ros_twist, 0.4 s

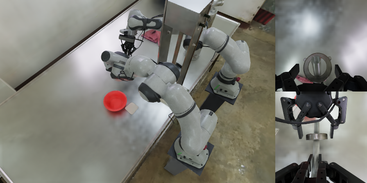R 738 -39 142, -12 56 -82, 98 21 0, 17. L 722 27 124, 12 -56 -82, 98 21 0, 87. Camera 86 706 1198, 31 -42 -85, -81 -58 -1

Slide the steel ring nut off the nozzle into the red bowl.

right_twist: {linear: {x: 0.000, y: 0.000, z: 0.000}, angular: {x: 0.00, y: 0.00, z: 0.00}}
right_gripper: {position: 0.000}
left_twist: {linear: {x: 0.001, y: 0.000, z: -0.001}, angular: {x: 0.00, y: 0.00, z: 0.00}}
left_gripper: {position: 0.088}
